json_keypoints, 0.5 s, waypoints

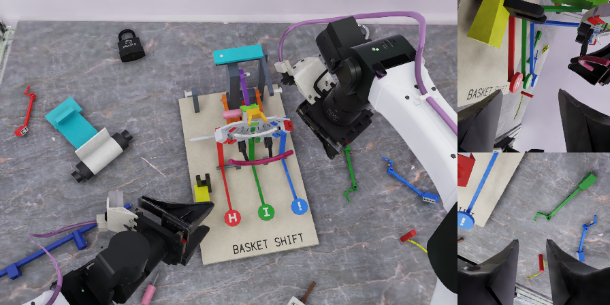R 356 -174 148, 11 14 -98, 70 -72 -3, 30. L 232 61 112, 78 -49 -40, 37 -16 91, 60. Camera 5 6 868, 42 1 -91, 0 -100 -1
{"right": {"points": [343.5, -191.0, 266.2, 339.0, -156.2, 148.8, 373.5, -191.9, 147.4]}, "left": {"points": [139.3, 119.5, 160.5, 247.2, 54.5, 148.9, 217.7, 67.7, 75.7]}}

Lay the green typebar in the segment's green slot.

{"right": {"points": [369.4, -208.5, 210.0, 370.0, -196.1, 88.1, 379.6, -244.7, 93.3]}, "left": {"points": [139.2, 119.6, 160.2, 247.1, 54.6, 148.9, 217.8, 67.7, 75.7]}}
